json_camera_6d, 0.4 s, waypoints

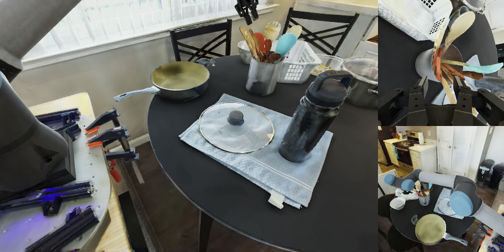R 258 -444 753, 44 87 22, 20 15 -97, 41. Camera 484, -4 -72 -69
{"arm": {"position": [0.258, -0.444, 0.753], "rotation": [0.878, -0.467, 0.106, 0.196, 0.147, -0.969], "gripper": 0.041}}

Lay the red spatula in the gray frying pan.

{"arm": {"position": [0.290, -0.383, 0.775], "rotation": [0.869, -0.480, 0.120, 0.207, 0.133, -0.969], "gripper": 0.040}}
